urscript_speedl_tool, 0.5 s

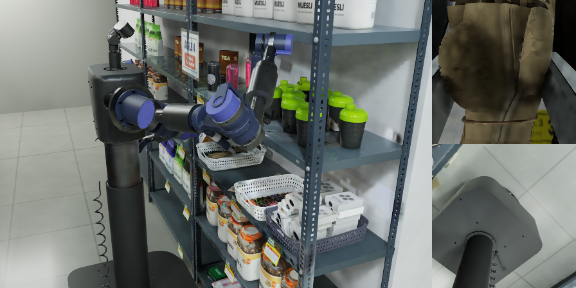R 121 449 1247, -2 100 2, -38 1 -92, 90. L 86 826 2157, 62 69 38, 47 6 -88, 39. Camera 876, 0 34 94, 100 0 0

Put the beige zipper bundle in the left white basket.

speedl(in_tool([0.000, 0.000, 0.000, 0.00, 0.00, 0.00]), a=5) # right
rq_move(1) # right
speedl(in_tool([-0.005, 0.005, 0.015, 0.00, -0.03, 0.00]), a=5) # left
rq_move(83) # left
